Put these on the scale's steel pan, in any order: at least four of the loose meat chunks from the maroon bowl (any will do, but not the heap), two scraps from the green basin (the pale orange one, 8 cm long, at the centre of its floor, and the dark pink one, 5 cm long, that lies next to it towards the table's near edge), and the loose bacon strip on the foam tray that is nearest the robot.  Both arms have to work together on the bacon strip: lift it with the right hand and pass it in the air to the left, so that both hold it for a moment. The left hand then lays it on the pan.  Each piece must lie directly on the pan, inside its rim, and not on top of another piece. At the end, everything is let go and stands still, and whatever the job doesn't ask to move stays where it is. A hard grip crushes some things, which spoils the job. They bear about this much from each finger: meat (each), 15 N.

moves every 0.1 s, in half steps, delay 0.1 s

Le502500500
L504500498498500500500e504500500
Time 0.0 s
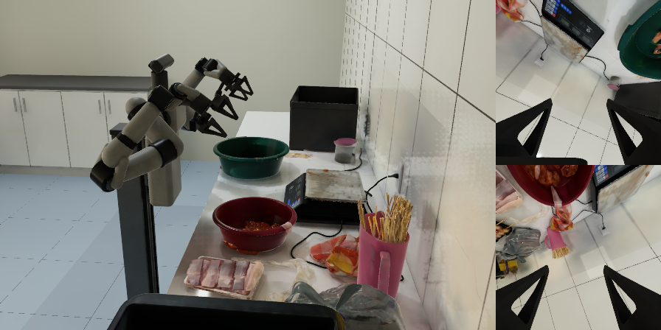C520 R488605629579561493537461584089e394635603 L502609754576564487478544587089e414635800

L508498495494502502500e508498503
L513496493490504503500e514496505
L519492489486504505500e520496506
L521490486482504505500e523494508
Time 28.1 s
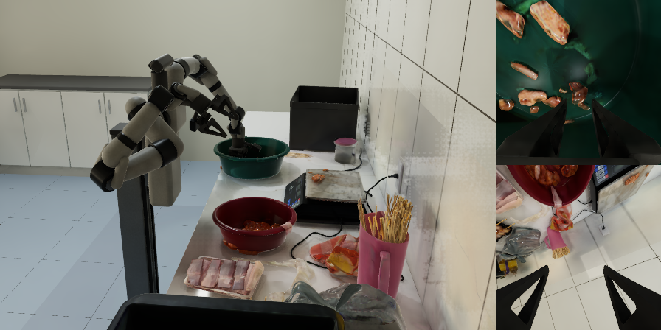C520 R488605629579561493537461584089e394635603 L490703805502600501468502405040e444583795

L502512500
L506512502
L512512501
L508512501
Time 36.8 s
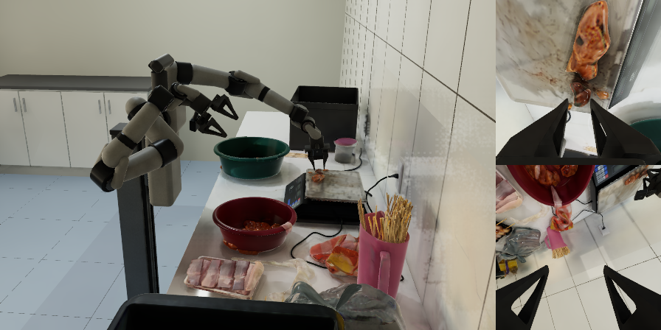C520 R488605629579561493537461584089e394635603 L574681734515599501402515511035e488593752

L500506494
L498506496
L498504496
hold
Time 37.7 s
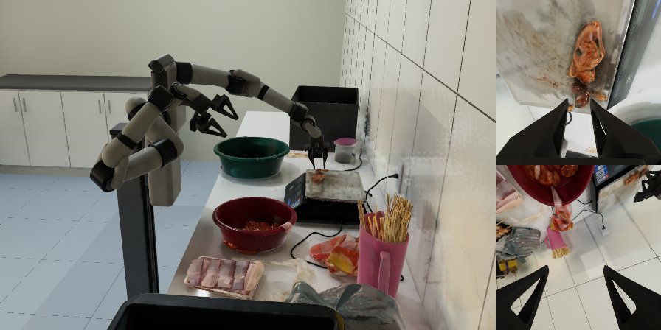C520 R488605629579561493537461584089e394635603 L574677731515599497402515513035e487592753

L472454502473500508524
L466456493467502509524
L469458490465502509514
L471456490465502509500
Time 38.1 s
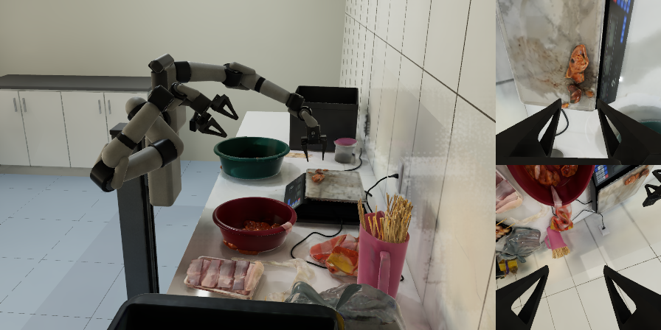C520 R488605629579561493537461584089e394635603 L568668729510597478402513512058e483587761

L471460490463502509500
L469464490463504511500
L467470491465504511500
L465474491465502511500
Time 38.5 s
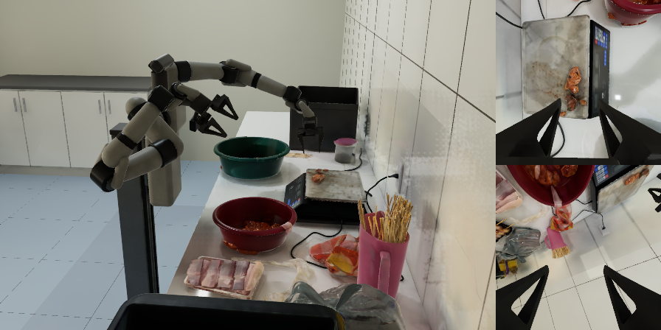C520 R488605629579561493537461584089e394635603 L563659725505588453401511511059e479585769

L465472489463502511500
L467468489463504511500
L467470489465504511500
L467470487465504511500
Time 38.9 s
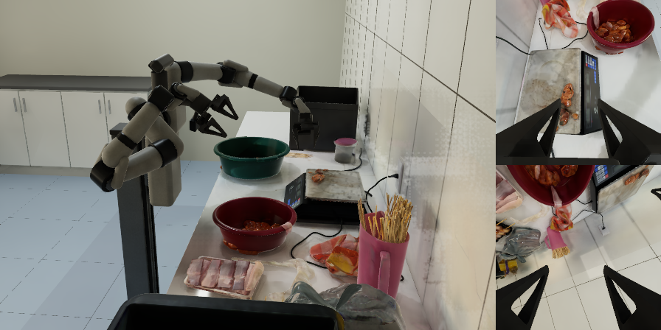C520 R488605629579561493537461584089e394635603 L557652722498573431401508511059e476587776

L467470487463506511500
L467470489463504511500
L467472489463504511500
L467470489463506511500
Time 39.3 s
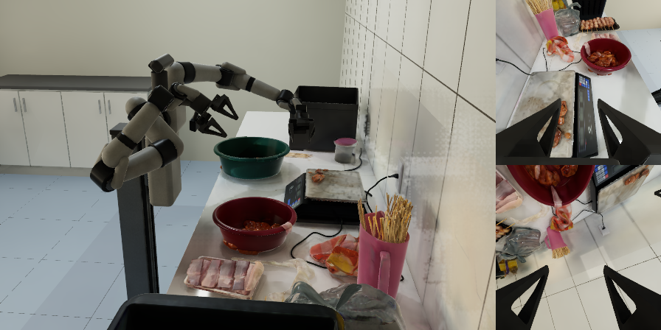C520 R488605629579561493537461584089e394635603 L552646719493554416401505512059e474590780

L467468487463506511500
L467468487465504511500
L467468487465504509500
L469466490463506509500e488528523
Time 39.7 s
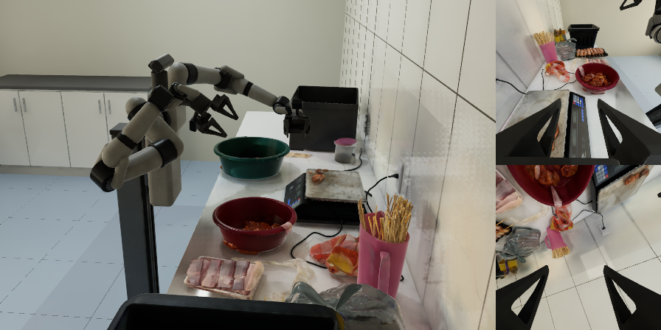C520 R488605629579561493537461584089e394635603 L545638715487527405401502514059e471595785

L469468490463506509500e490532521
L467474489463504511500
L476490494479504508500
L490498501494502504500
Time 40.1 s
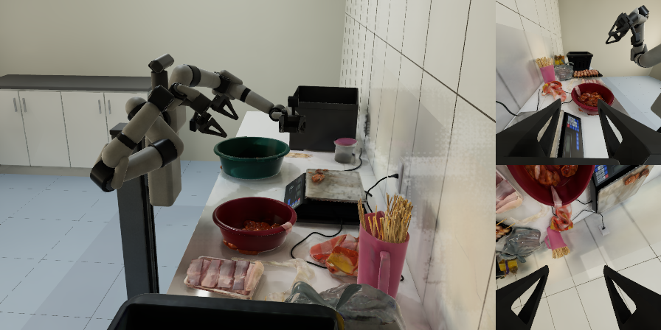C520 R488605629579561493537461584089e394635603 L540631712483502401401500517059e470600788

L496496502
L498496504
L498496502
L498496500
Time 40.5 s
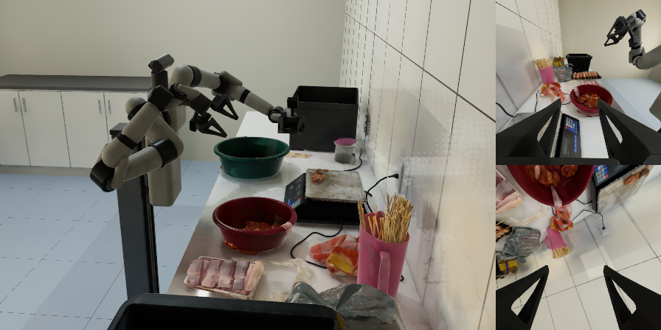C520 R488605629579561493537461584089e394635603 L539631713483500401401500517059e469600788

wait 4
Re500500500
R504500498502498500500e504500498
R508498497506498500500e508498495
R512496495508496501500e513496493
R519492493510496501500e517494489
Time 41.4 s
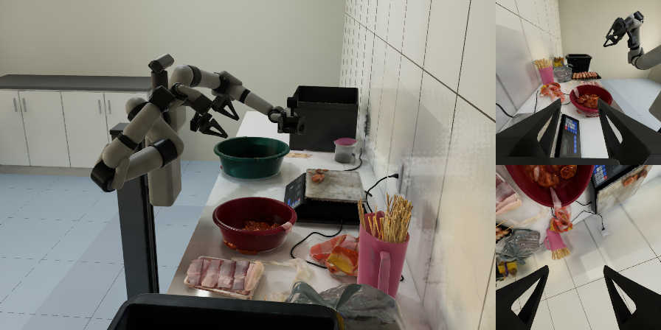C520 R489606629579562495537460584089e394635602 L539631713483500401401500517059e469600788

R523492494514494503500e521492488
R527490492516494503500e525492486
R531490490518492501500e527492486
R535492491518492503500e527490484
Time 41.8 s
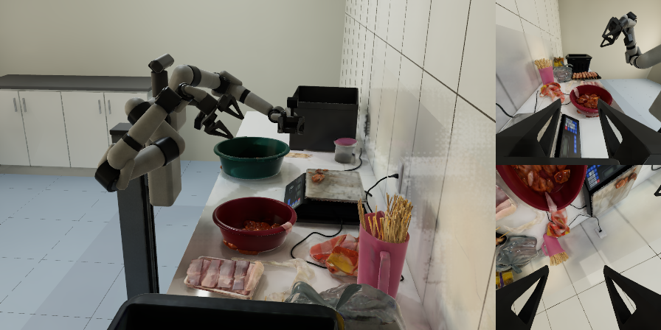C520 R493606627576564504535453581089e399634600 L539631713483500401401500517059e469600788

R537494489520494506500e531486484
R541496489520494506500e533484483
R545498485519494508500e535484483
R549502484521494510500e537480483
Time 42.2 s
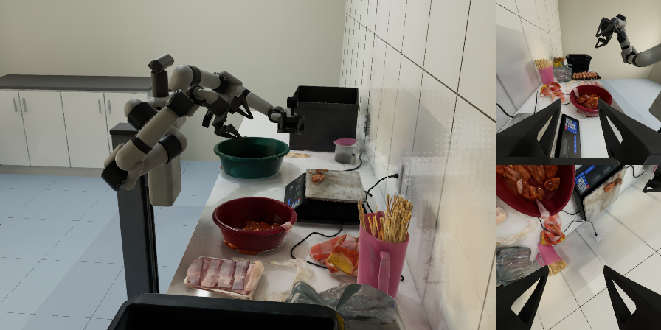C520 R501606625572567518535443575089e405632597 L539631713483500401401500517059e469600788

R551504486521494510500e537478483
R551510486521496512500e535476485
R553514484521498514500e535474487
R554520482519500516500e537472487
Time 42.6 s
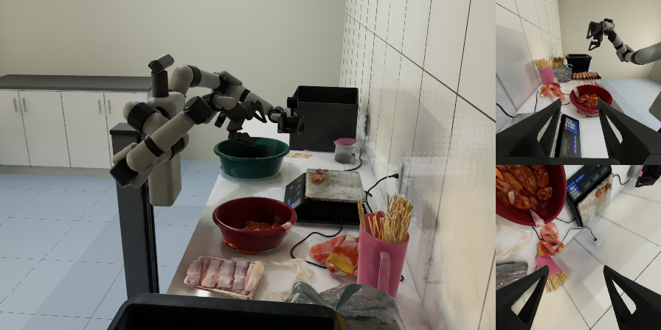C520 R511610622564570532538435566089e412628594 L539631713483500401401500517059e469600788

R552526482519500518500e535470489
R550528480517502517500e533468489
R548534478517504519500e531466490
R542540477515506519500e529466492
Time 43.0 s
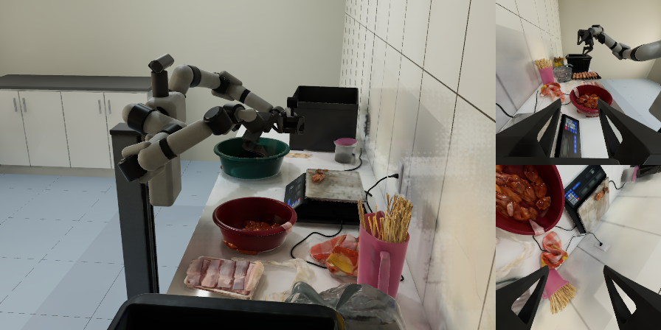C520 R521618618553574542549433556089e419622591 L539631713483500401401500517059e469600788

R536546473512508521500e527464494
R530552470510508523500e524462496
R525556466508510523500e522462496
R517554463506512523500e518462497
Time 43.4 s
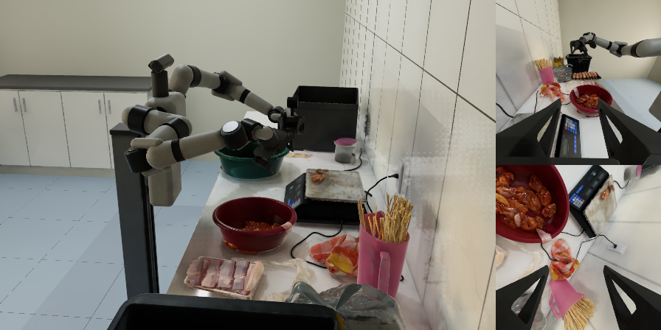C520 R528631613541578547564438546089e424615590 L539631713483500401401500517059e469600788

R507556460506514523500e514460499
R497560456504516522500e510460501
R488562451502516524500e508462503
R478562448500518524500e506462502
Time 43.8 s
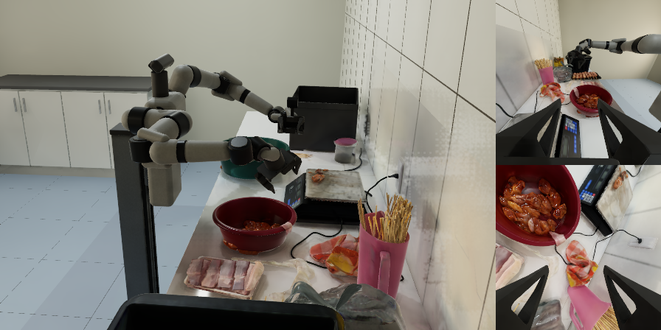C520 R528646605530582548579450536089e427608590 L539631713483500401401500517059e469600788

R472554446498518522500e502462504
R464552443496518522500e500462504
R454552442496518522500e498466506
R448546444496518520500e494468506
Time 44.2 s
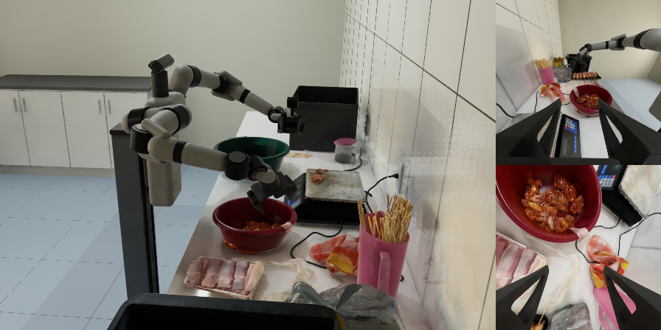C520 R520660595520587545590466526089e427602591 L539631713483500401401500517059e469600788

R445540439494518520500e492468505
R440538443494518520500e491470507
R438534447495518518500e489472507
R440526449493516513500e487472507
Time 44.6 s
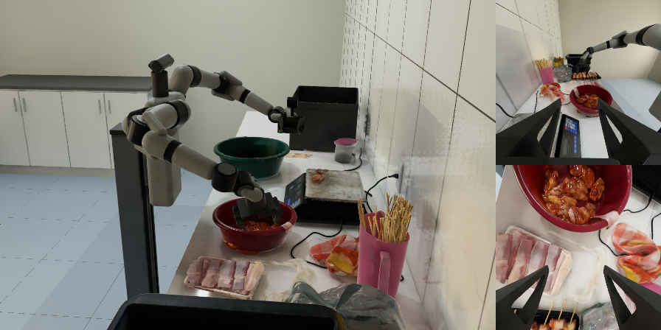C520 R508670586511590542597480516089e426597592 L539631713483500401401500517059e469600788

R440522451493516513500e487474507
R437522455495516514500e489478507
R441518461495514512500e489482507
R449514466495512510500e491484507
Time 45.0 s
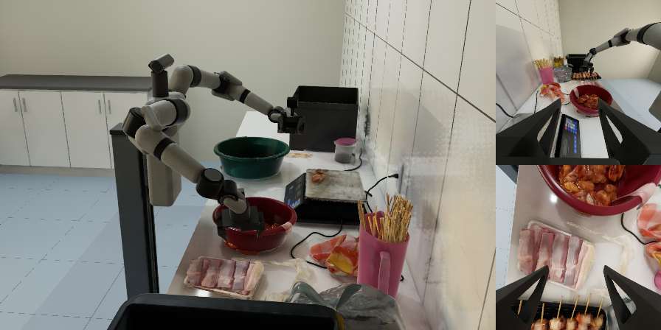C520 R493677576504593538600493506089e423592593 L539631713483500401401500517059e469600788

R460506471495510508500e492488505
R468504475496508506500e494490506
R477504482496506504500e496494504
R489500487e498496502
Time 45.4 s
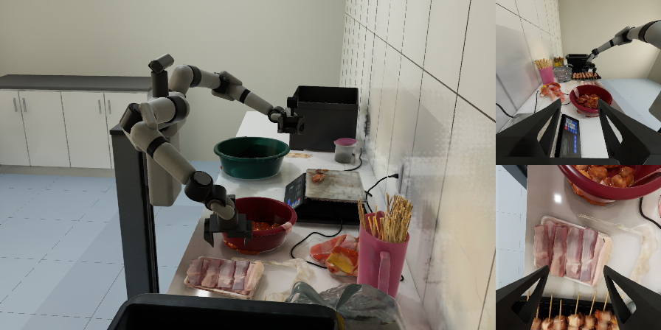C520 R485679572500593536600500500089e422590594 L539631713483500401401500517059e469600788

R499498492e500500502
R502498496
hold
R504498498
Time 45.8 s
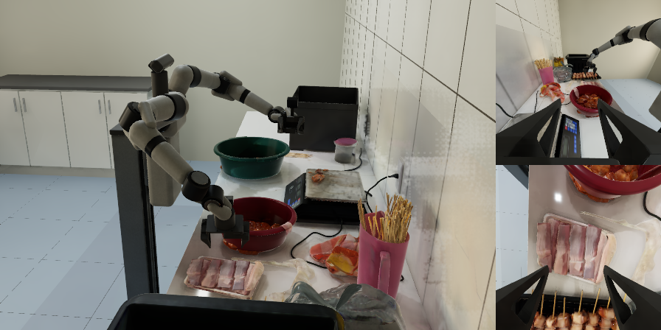C520 R483679571500594535600500499089e421589594 L539631713483500401401500517059e469600788

hold
hold
hold
hold
hold
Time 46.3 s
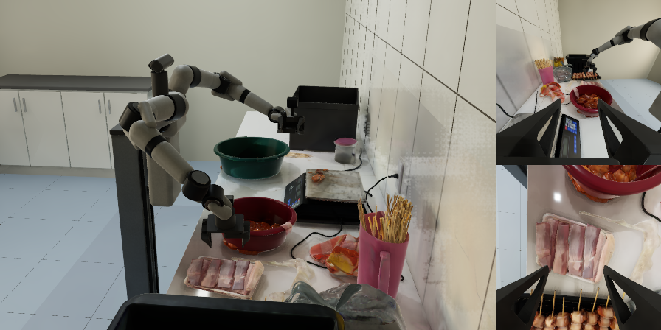C520 R484679571501594535600499499089e421589594 L539631713483500401401500517059e469600788

R484514501494500502460
R470526502490500501460
R451538506484500503475
R446540504480500500495
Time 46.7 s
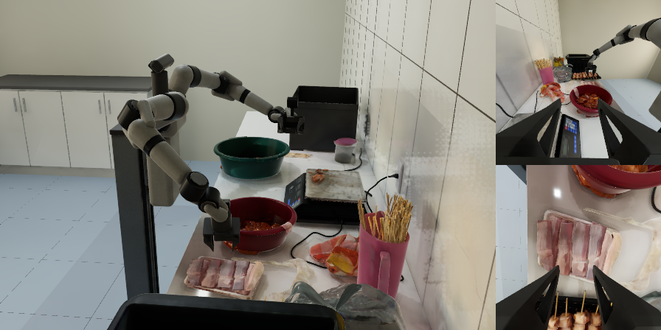C520 R480683571501596529600499499051e420587595 L539631713483500401401500517059e469600788

R454532504484500501500
R456530501482502501500
R454534502480500500500
R451534506484500503500
